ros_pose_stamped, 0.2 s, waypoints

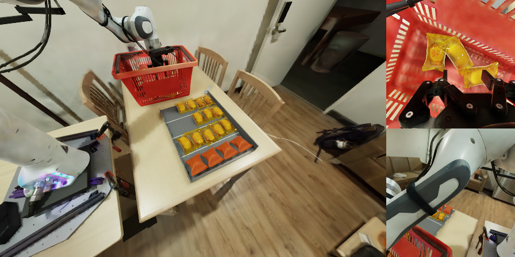R 566 368 141, 0 -22 -98, -96 -26 5, 70. Camera 385 -421 575, 29 53 -80, 88 -48 -1
pose: {position: {x: 0.5657, y: 0.3677, z: 0.1411}, orientation: {x: 0.791, y: -0.603, z: 0.068, w: 0.086}}
gripper: {position: 0.0698}

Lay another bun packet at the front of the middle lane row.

pose: {position: {x: 0.6288, y: 0.3787, z: 0.0811}, orientation: {x: 0.737, y: -0.663, z: 0.112, w: 0.076}}
gripper: {position: 0.0722}
